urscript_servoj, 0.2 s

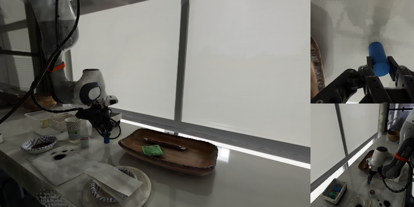R joints 17 21 -3 -140 0 176 1, 530 132 68, 24 6 -97, -21 98 1, 29. Camera 1 -468 407, 85 49 -21, 50 -86 3
servoj([0.2976, 0.3676, -0.0536, -2.4385, 0.0053, 3.0784, 0.0254])
rq_move(170)

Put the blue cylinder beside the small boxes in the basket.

servoj([0.2004, 0.2872, 0.0576, -2.3758, 0.0148, 2.9184, -0.1580])
rq_move(255)
